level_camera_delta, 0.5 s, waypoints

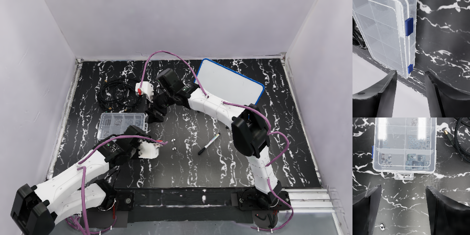R -118 823 506, -81 59 -2, 0 2 100, 60. L -214 859 385, -1 83 56, -1 56 -83, 39. Camera 957, -1 86 51, 100 1 0

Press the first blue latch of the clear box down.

done
